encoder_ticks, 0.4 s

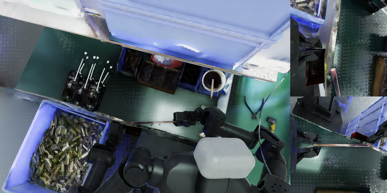R joints -48 -23 87 -108 -7 54 44, 261 89 12, -14 42 -90, 95 31 -1, 8. L joints 61 28 15 -115 38 19 0, 152 392 -58, 57 -4 -82, 4 -100 7, 3. Camera 77 228 1367, 21 5 -98, 27 -96 0
1500,1784,3034,815,1966,2658,2544,8,2745,2366,2221,738,2476,2268,2044,3

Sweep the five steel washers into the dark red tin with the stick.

1505,1773,3038,794,1969,2668,2536,6,2745,2366,2221,738,2476,2268,2044,0
